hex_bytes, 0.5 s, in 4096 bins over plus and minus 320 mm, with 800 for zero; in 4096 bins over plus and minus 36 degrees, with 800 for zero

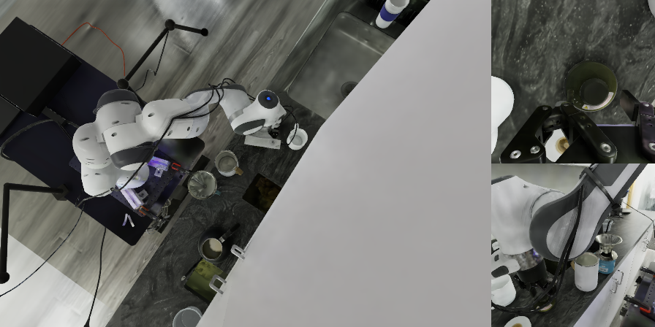R 50 1275 321, -4 99 -12, -99 -2 16, 63. Camera 1327, -1 99 16, 100 1 0

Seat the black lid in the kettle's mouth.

8058028208068067EB549
